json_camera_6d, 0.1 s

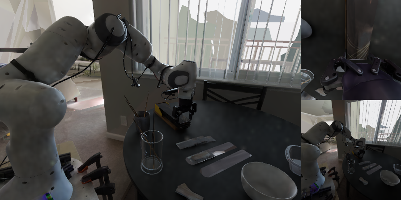R 191 122 1002, -1 92 40, 89 -17 42, 89. Camera 562, 1 -92 -39
{"arm": {"position": [0.191, 0.122, 1.002], "rotation": [-0.450, -0.361, 0.817, 0.893, -0.169, 0.417], "gripper": 0.089}}

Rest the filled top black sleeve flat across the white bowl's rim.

{"arm": {"position": [0.191, 0.122, 1.001], "rotation": [-0.454, -0.353, 0.818, 0.891, -0.172, 0.420], "gripper": 0.089}}
